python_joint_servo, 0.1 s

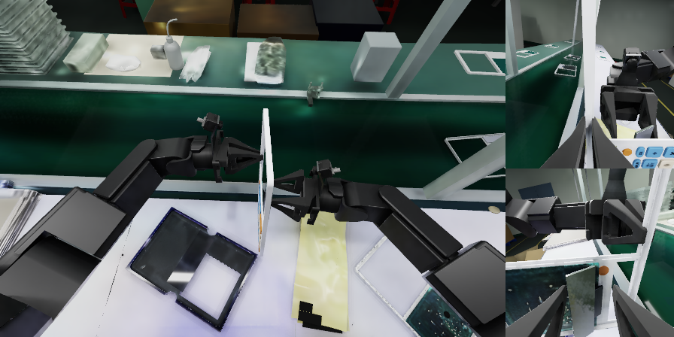R joints -9 28 33 -87 -33 55 1, 420 -25 205, 14 99 -4, 97 -14 -19, 47. L joints 23 -21 -33 72 42 -68 -9, 490 8 242, 0 -100 0, -98 0 19, 6. Torso joints 0. Base. Camera 220 23 651, 50 -1 -86, 0 -100 1
right.servo_j([-0.156, 0.485, 0.579, -1.513, -0.582, 0.955, 0.009])
right.gripper.move(0.047)
left.servo_j([0.410, -0.367, -0.569, 1.250, 0.726, -1.188, -0.149])
left.gripper.move(0.006)
torso.move(0.000)
base.move(0.000, 0.000, 0.000)

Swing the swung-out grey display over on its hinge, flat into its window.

right.servo_j([-0.065, 0.485, 0.529, -1.610, -0.574, 0.813, 0.047])
right.gripper.move(0.048)
left.servo_j([0.410, -0.367, -0.569, 1.250, 0.725, -1.188, -0.149])
left.gripper.move(0.000)
